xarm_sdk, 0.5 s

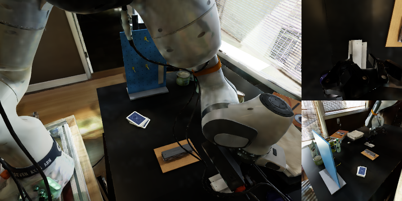R 506 -300 51, -1 4 -100, 19 98 3, 55. Camera 160 -400 626, 37 66 -65, 86 -51 -2
arm.set_servo_cartesian([506.5, -299.8, 50.9, 178.1, -0.8, 169.4])
arm.set_gripper_position(526)

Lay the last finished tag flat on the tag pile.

arm.set_servo_cartesian([515.7, -235.4, 87.9, 167.2, -15.4, 157.2])
arm.set_gripper_position(533)
